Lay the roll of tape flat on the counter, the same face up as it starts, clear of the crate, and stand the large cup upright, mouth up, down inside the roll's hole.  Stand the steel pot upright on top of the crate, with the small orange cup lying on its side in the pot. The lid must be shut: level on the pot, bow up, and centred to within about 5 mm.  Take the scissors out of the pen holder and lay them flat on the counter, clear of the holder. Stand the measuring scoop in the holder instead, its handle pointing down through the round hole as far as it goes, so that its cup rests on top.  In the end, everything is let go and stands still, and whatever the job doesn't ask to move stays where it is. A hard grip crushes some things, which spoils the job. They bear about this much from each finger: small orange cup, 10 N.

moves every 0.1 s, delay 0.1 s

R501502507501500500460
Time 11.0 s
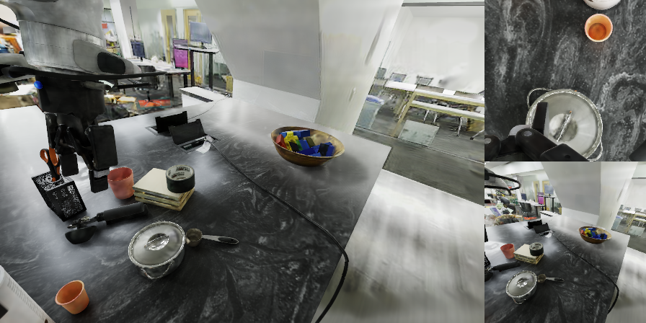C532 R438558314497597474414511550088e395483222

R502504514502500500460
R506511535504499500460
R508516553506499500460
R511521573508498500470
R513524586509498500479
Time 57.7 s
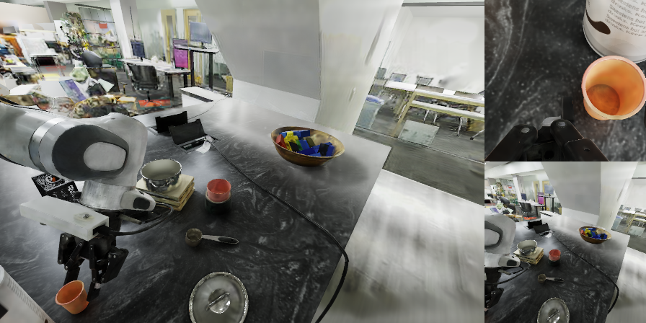C532 R429613298483581445404500530055e407487245

R500508496
R500505497
R501504497
R501504497
R500504497
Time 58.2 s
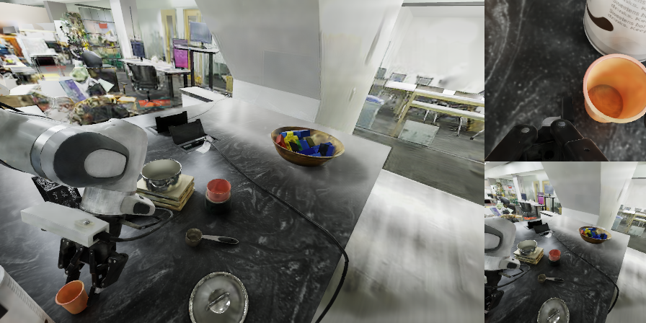C532 R429615298482581445405500530055e407487245

R500504497
R500502498
R501501498
hold
hold
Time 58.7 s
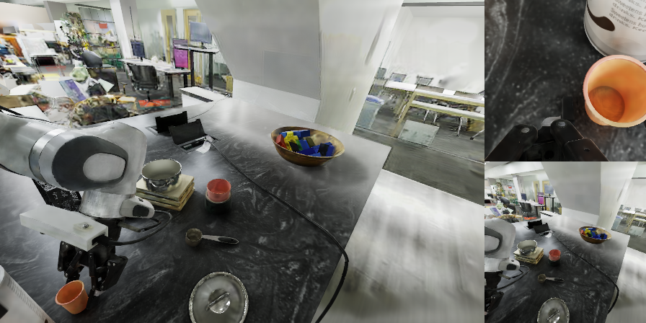C532 R428616297483582445405500530055e407487245

hold
hold
hold
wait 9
R500500500500500500484
R500500500500500500484
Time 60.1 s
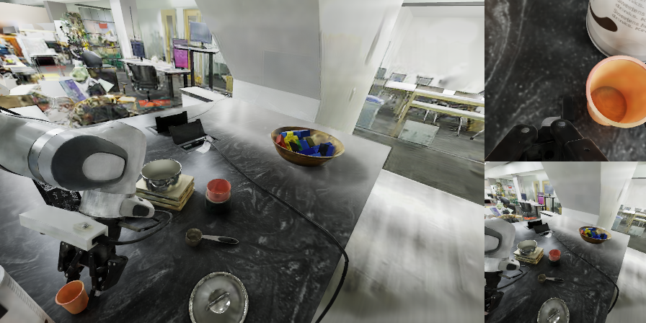C532 R429616297483582445404500529053e407487245

R500500500500500500487
hold
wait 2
R500495500
R500490500
R500484500
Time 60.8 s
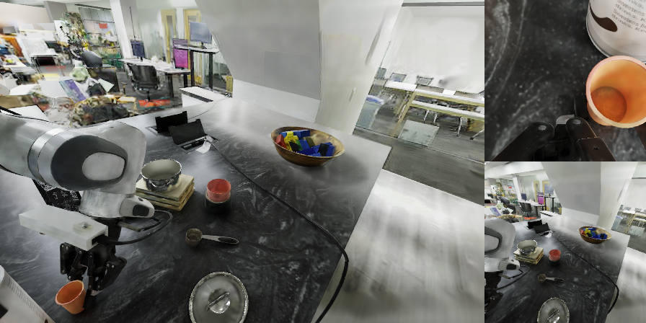C532 R429615297483582445404500529038e407487245

R499479499
R499476498
R498475498
R499474502499500502500
R500473507500499502500
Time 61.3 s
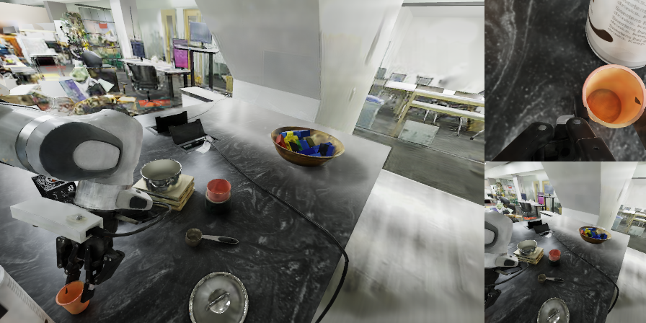C532 R429610297484583447404501529038e405486241

R503469524504496503500
R506465540507493503500
R509458560512489504500
R511453573514486505500
R512453582516484505500
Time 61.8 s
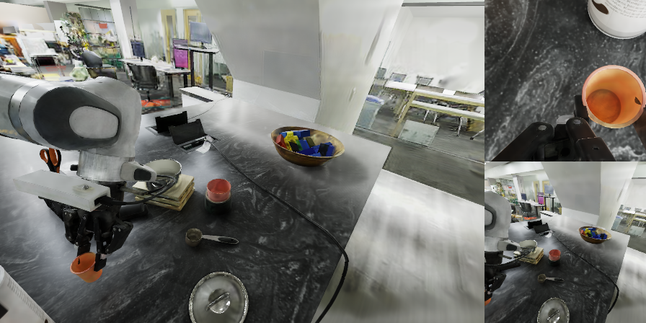C532 R433599309489589456403499524038e404485239

R512455587516483505500
R511462591516483505500
R511469596516482505500
R512477600516482504500
R512482602516481503500
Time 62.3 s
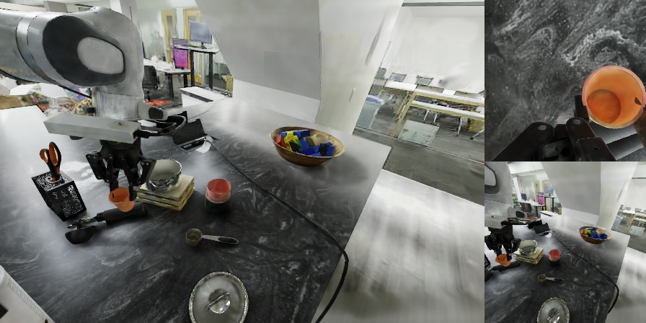C532 R439581339497597477400497503038e406486244

R511488597515483502500
R511492591514484502500
R509497578511486501500
R509500567509488501500
R506508550506490501500
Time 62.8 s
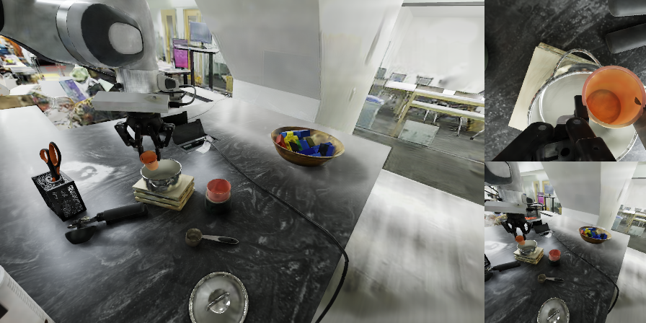C532 R443575368501600496401500486038e410492256

R505515536503492501500
R503516524501494501500
R502515517500496501500
R501510513500496501500
R501507511500496501500
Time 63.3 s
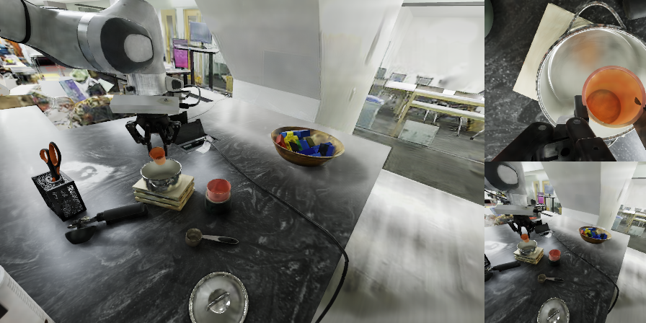C532 R445577377500600500402500481038e412495262

R501505510500497501500
R501505509500497501500
R500505509500497501500
R500506509500497501500
R500506508
R500504506
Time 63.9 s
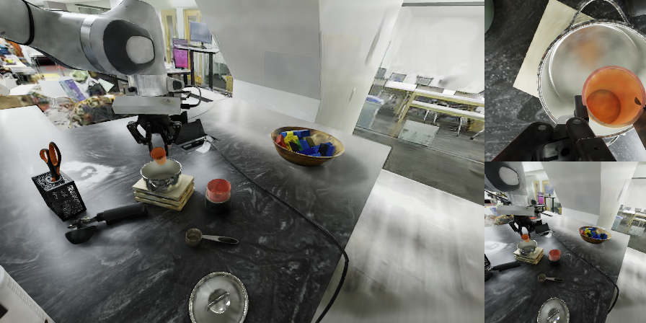C532 R445578378500600500402500479038e413496263

R500502504
hold
R499498500
R499498498
R498499497
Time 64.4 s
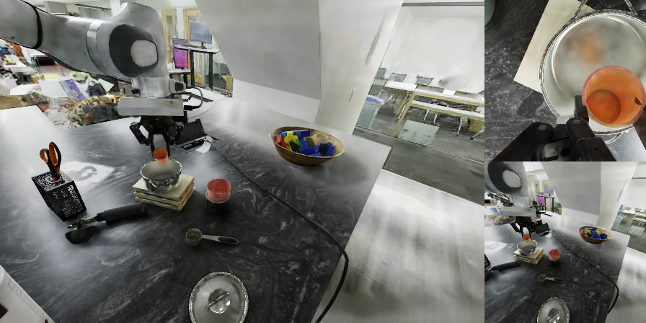C532 R445579380500600500402500478038e413497265

R499499497
R499500497
R499500497
R499500497
R499500497
R498506497503500501500
R498512497506500501500
R498522497511500503500
R499529495515500503500
R500528492517500504500
R500525489518501504500
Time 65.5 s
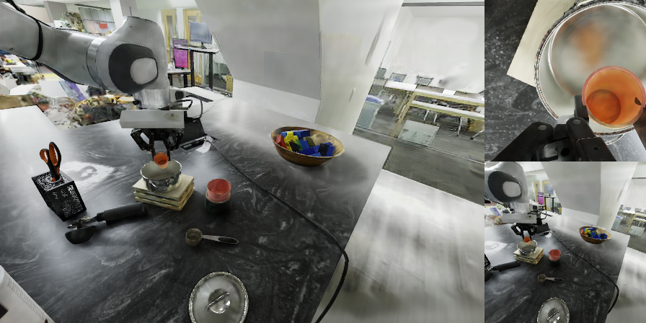C532 R444586382497599510403499477038e413496263

R499518488519501504500
R499513488520501503500
R499509488518500502500
R500507488515500502500
R500504489511501501500
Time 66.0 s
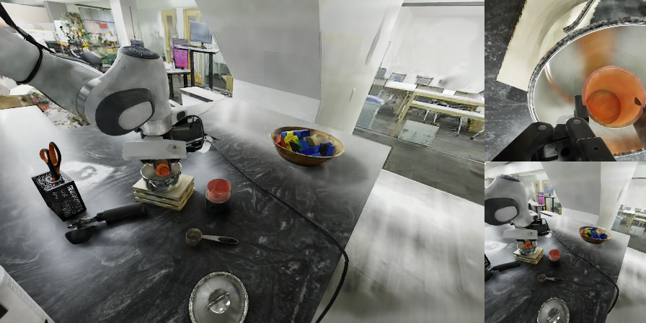C532 R444593381491595531403498477038e412492256

R501501492508501500500
R501499494506501499500
R501498495504501499500
R501497496503501499512
R502497496502501499512
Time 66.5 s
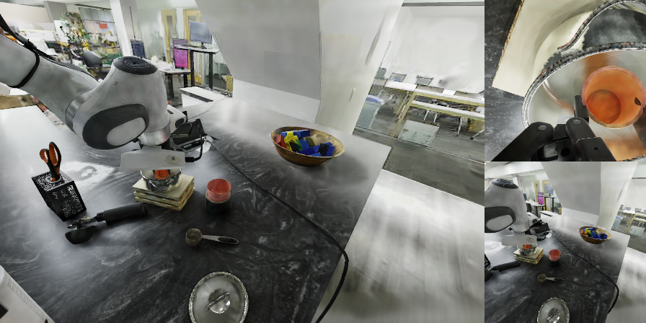C532 R444594380490592538403499478040e412491253

R502498496502500499509
R501499497
R501492497
R501485497
R501470496498500500500
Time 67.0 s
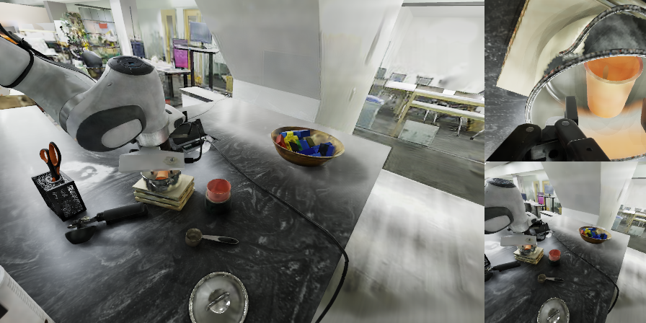C532 R445593379491591540402500478050e411490251

R500459494495500500500
R496457495485500498500
R495459498475501495500
R495469504471502494500
R497478510471503493500
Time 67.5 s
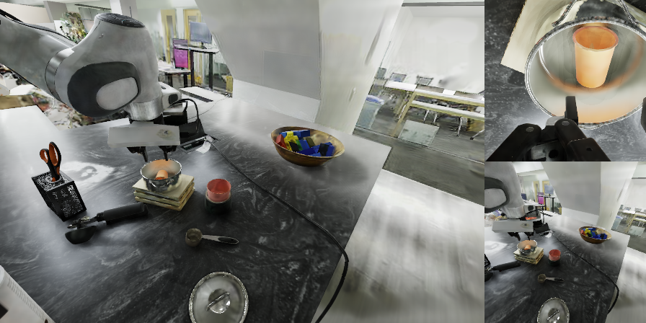C532 R442579376493596529403500475050e409488248

R501490514476503494500
R506498515480504495500
R510503513485504496500
R511503511488504496500
R511502508492504497500
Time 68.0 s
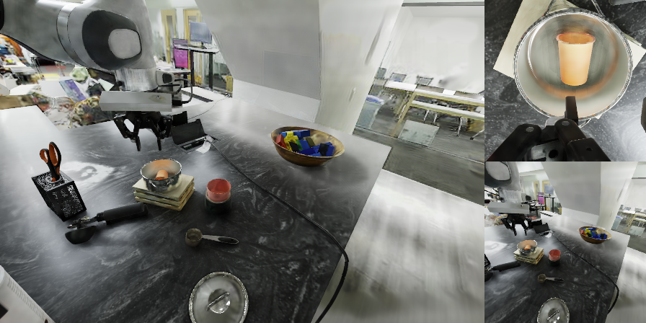C532 R439573377497600506403499475050e411492257

R510501506494504497500
R509501504495503497500
R508501502495503497500
R507501503496503497500
R505499505498502498500
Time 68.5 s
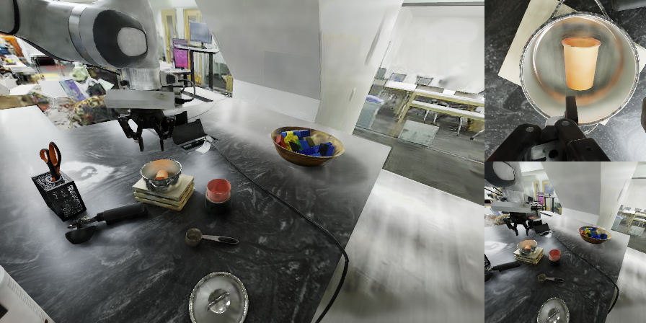C532 R440574378499600501403499477050e412495261

R503497504
R502496502
R501497500
R500498499
hold
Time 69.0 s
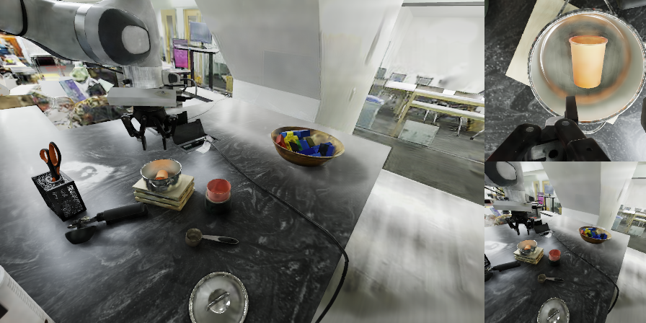C532 R442574379500600500402500478050e413496264

R499500498
R499500498
R499500498
R499500498
R499500498
R499500498
R499500498
R499500498
R503502492500502500478
R507504487500505500478
R519509471500512500481
R530512457501519500491
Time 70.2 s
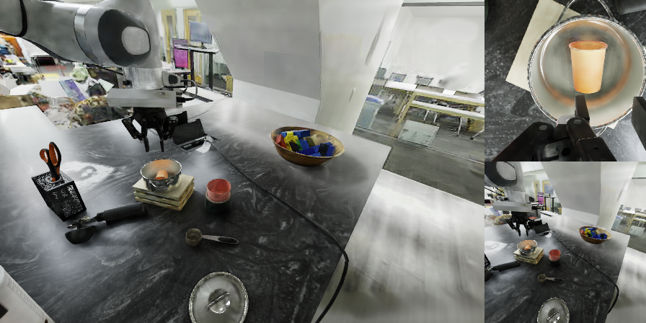C532 R442575377500600498402500480033e413495262

R542517442502525500500
R547520431504530500500
R548523425504533501500
R546523422505534501500
R545524422505535500500
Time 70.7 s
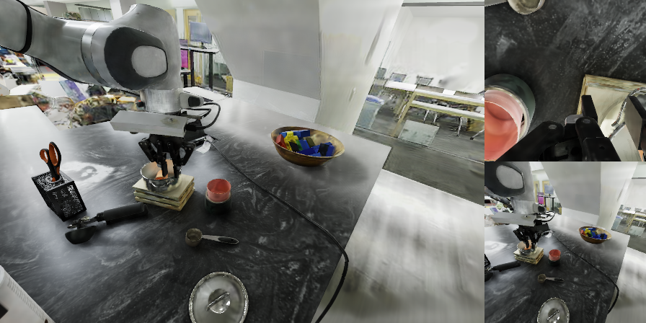C532 R461582355501600496401501512027e412490251

R544524424505535500500
R543524425505535500500
R544523427505535500500
R544522430505534500500
R544522432505534499500
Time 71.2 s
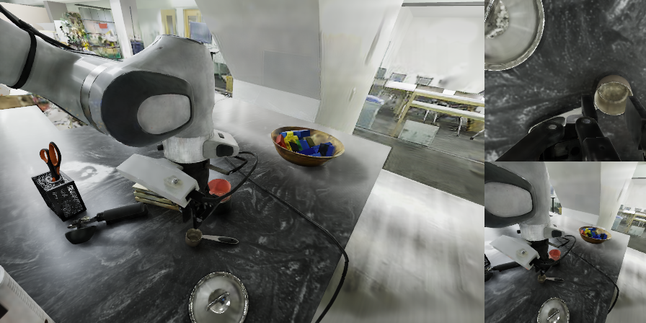C532 R480591324500600496415502553027e411486238

R540520441505531499500
R536518448504528499500
R527521463504522499500
R520524475504517499500
R512524489504511499500
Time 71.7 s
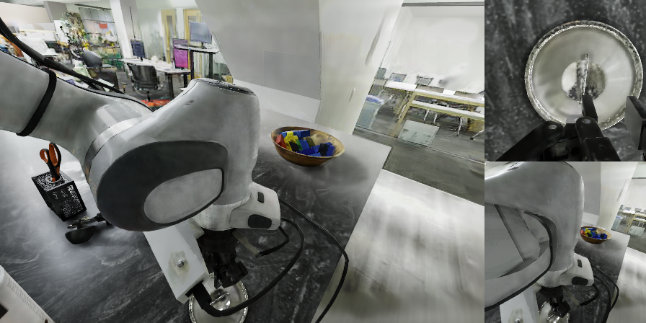C532 R495599301499600497438502578027e412485233

R507524498503507499500
R505519504503504499500
R505514507503503499500
R506509507503503499500
R506505507503503499500
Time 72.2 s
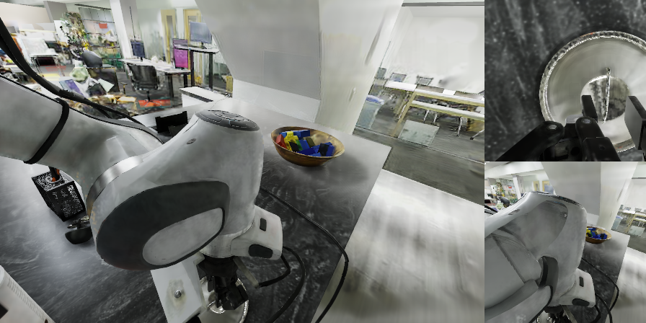C532 R495606298499600497442502581027e413485233

R505504507503503499500
R505503507503503499500
R505503507503503499500
R505503506503502499500
R503503503
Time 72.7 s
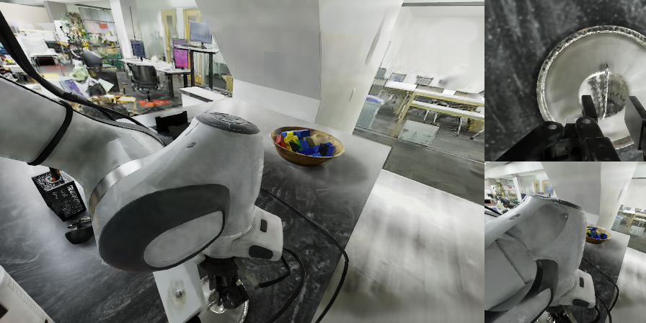C532 R496606299500600499443501582027e414485234

R502502501
hold
hold
hold
hold
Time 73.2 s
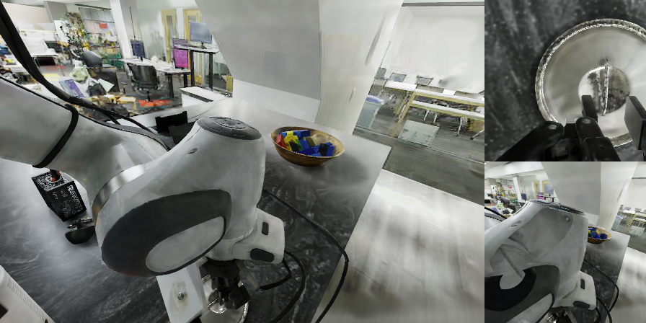C532 R497607299500600500444500583027e414486234

R499507500
R499516500
R499522500
R500526500
R501521500
